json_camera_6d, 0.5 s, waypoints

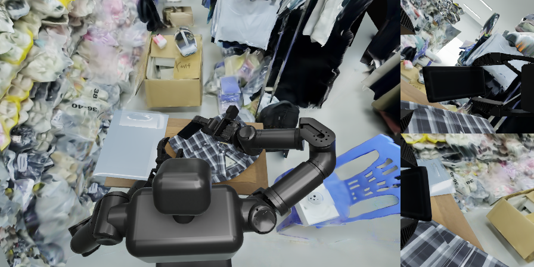R -12 -45 1151, -62 -17 76, 56 59 58, 69. L -119 35 1132, 31 -80 51, 56 59 58, 94. Camera 1132, 0 -49 -87
{"right": {"position": [-0.012, -0.045, 1.151], "rotation": [0.547, -0.791, 0.272, 0.559, 0.588, 0.585], "gripper": 0.069}, "left": {"position": [-0.119, 0.035, 1.132], "rotation": [0.769, -0.109, -0.630, 0.561, 0.589, 0.582], "gripper": 0.094}}

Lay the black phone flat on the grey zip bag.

{"right": {"position": [-0.026, -0.049, 1.152], "rotation": [0.560, -0.777, 0.286, 0.528, 0.601, 0.599], "gripper": 0.048}, "left": {"position": [-0.105, 0.035, 1.136], "rotation": [0.784, -0.074, -0.617, 0.531, 0.594, 0.604], "gripper": 0.094}}
